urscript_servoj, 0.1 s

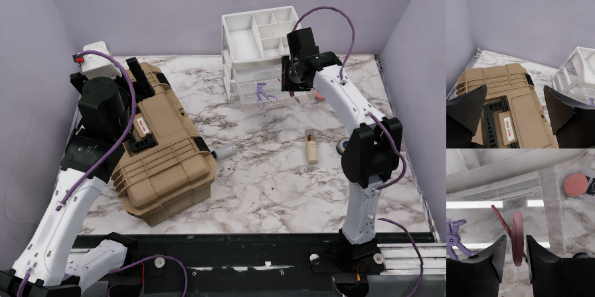R joints 17 116 109 -46 11 13, 492 -180 162, 61 0 -79, 0 -100 1, 29. L joints -19 59 68 -15 -28 -14, 343 264 384, 98 16 -8, 17 -97 18, 87. Camera -165 41 952, 49 -1 -87, -2 -100 0
servoj([0.3002, 2.0274, 1.9048, -0.7981, 0.1870, 0.2209]) # right
rq_move(170) # right
servoj([-0.3311, 1.0266, 1.1950, -0.2580, -0.4857, -0.2356]) # left
rq_move(0) # left

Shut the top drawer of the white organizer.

servoj([0.2954, 2.0183, 1.9026, -0.7626, 0.1828, 0.2064]) # right
rq_move(169) # right
